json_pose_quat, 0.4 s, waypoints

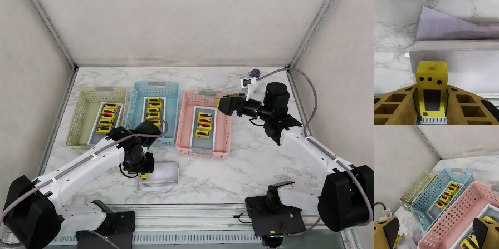R 331 -138 240, 57 79 -22, 57 -57 -60, 82. L 157 159 94, 3 -3 -100, -7 -100 3, 25. Camera -118 41 856, 50 -7 -86, -11 -99 1
{"right": {"position": [0.331, -0.138, 0.240], "rotation": [0.450, -0.772, -0.114, -0.435], "gripper": 0.082}, "left": {"position": [0.157, 0.159, 0.094], "rotation": [0.015, 0.999, -0.035, 0.017], "gripper": 0.025}}

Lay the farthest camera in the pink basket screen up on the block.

{"left": {"position": [0.158, 0.158, 0.079], "rotation": [-0.005, 0.999, -0.035, -0.007], "gripper": 0.014}}
